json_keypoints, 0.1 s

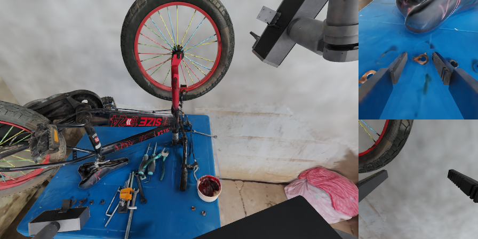R 583 -424 681, 94 -33 0, -12 -32 94, 92. L 610 266 15, 77 -17 -61, -22 -98 -1, 39. Base. Head -19 38. Camera 135 -19 748, 74 -26 -62, -32 -95 0
{"right": {"points": [470.3, -383.5, 680.9, 589.9, -405.6, 628.7, 576.8, -441.6, 733.9]}, "left": {"points": [517.4, 286.3, 88.8, 603.4, 237.2, 14.8, 616.4, 294.7, 15.3]}, "base": [0.0, 0.0, 0.000], "head": [-0.329, 0.669]}

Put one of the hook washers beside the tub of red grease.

{"right": {"points": [470.3, -383.3, 681.0, 589.8, -405.5, 628.7, 576.9, -441.4, 733.7]}, "left": {"points": [518.6, 286.0, 89.7, 604.5, 236.5, 15.7, 617.5, 294.8, 15.9]}}
